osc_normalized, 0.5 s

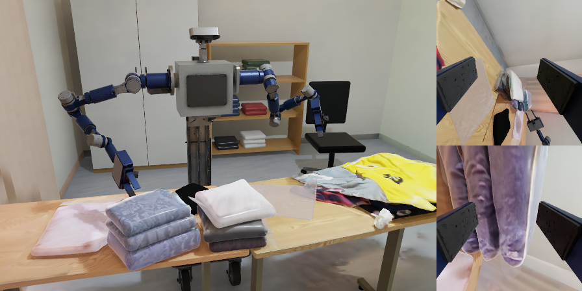R 496 -396 187, 81 36 -47, 42 20 88, 67. L 325 525 336, 87 -37 -32, 18 -37 91, 72. Camera 1789 -367 848, -91 23 -34, 24 97 0

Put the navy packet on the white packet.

[-0.010, 0.029, 0.004, 0.004, -0.001, 0.003, -0.54, -0.131, 0.225, 0.064, 0.092, -0.054, 0.161, -0.69]
